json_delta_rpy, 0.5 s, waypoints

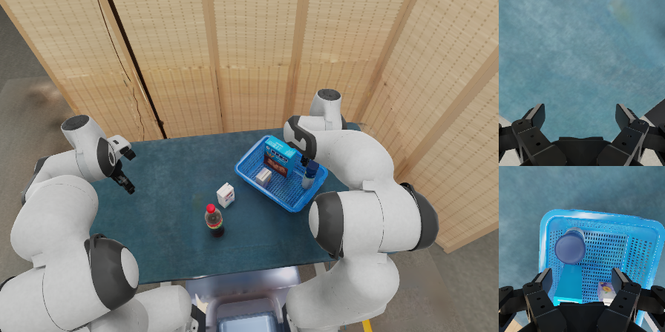R 529 -304 237, 0 1 -100, -80 60 0, 71. L 437 392 277, 0 0 -100, -68 -73 0, 85. Camera -97 -27 1148, 55 -3 -83, -7 -100 -1

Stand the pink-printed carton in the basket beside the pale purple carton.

{"right": {"position": {"x": -25.2, "y": 168.1, "z": -31.7}, "rotation": {"roll": -0.5, "pitch": 0.5, "yaw": 38.3}, "grip": 0.83}, "left": {"position": {"x": 0.1, "y": -0.1, "z": 0.0}}}
